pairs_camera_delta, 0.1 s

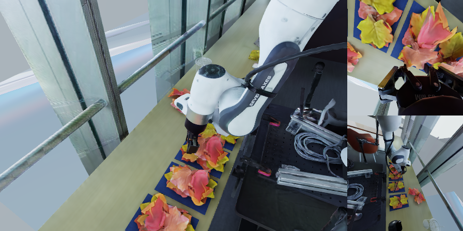R 59 116 790, -13 69 71, -2 71 -70, 58. Camera 682, 0 -73 -68

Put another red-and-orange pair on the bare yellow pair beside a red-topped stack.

position x=-6 y=+10 z=+14 rotation rx=+0.5 ry=-0.3 rz=+0.0 grip=-18
